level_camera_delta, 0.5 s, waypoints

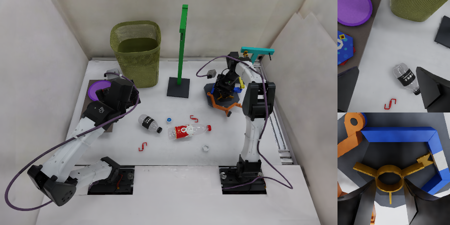R 320 891 641, -24 97 9, 38 1 93, 44. L -195 680 460, -19 53 83, 95 -12 29, 90. Camera 943, 0 87 50, 100 0 0

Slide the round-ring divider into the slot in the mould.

R500500505500501500513 L500500500
